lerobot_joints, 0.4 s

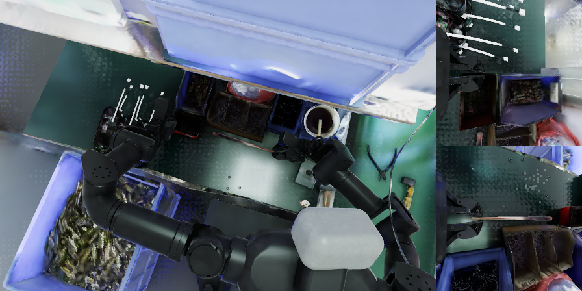R joints -40 -18 66 -90 0 49 48, 401 75 12, 2 50 -87, 100 -3 0, 10. L joints 73 94 30 -96 95 9 8, 409 512 44, 55 -2 -84, -2 -100 0, 3. Camera 77 228 1367, 21 5 -98, 27 -96 0
{"right_j1.pos": -40.5, "right_j2.pos": -17.9, "right_j3.pos": 65.6, "right_j4.pos": -90.1, "right_j5.pos": 0.0, "right_j6.pos": 49.4, "right_j7.pos": 47.7, "right_grip.pos": 11, "left_j1.pos": 73.2, "left_j2.pos": 94.1, "left_j3.pos": 29.9, "left_j4.pos": -96.0, "left_j5.pos": 95.3, "left_j6.pos": 8.6, "left_j7.pos": 7.7, "left_grip.pos": 3}

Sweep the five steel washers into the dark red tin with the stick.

{"right_j1.pos": -40.5, "right_j2.pos": -17.9, "right_j3.pos": 65.6, "right_j4.pos": -90.1, "right_j5.pos": 0.0, "right_j6.pos": 49.4, "right_j7.pos": 47.7, "right_grip.pos": 9, "left_j1.pos": 68.0, "left_j2.pos": 86.9, "left_j3.pos": 34.1, "left_j4.pos": -98.5, "left_j5.pos": 91.9, "left_j6.pos": 17.9, "left_j7.pos": 5.6, "left_grip.pos": 0}
